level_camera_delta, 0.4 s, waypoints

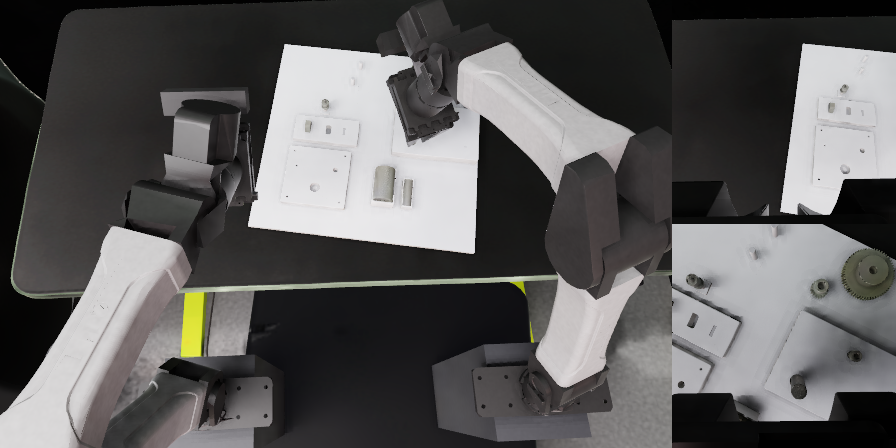R 130 703 406, -13 94 31, 94 2 34, 23. L -146 625 297, -3 71 70, 100 2 3, 25. Camera 786, 0 94 35, 100 0 0

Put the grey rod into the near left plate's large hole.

R507491515504495500501 L500500500500500500501
